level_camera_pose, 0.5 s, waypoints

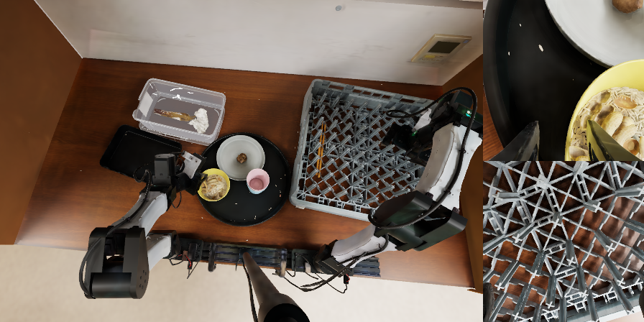R 492 695 277, 8 99 13, 83 0 -55, 93. L -134 860 245, 49 74 45, 81 -21 -54, 32. Camera 905, 1 94 33, 100 -1 0
R623674319508599513583500445093 L466715311549574545581479446032

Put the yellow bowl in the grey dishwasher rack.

R623674319508599513583500445092 L467715311550575544581478446032
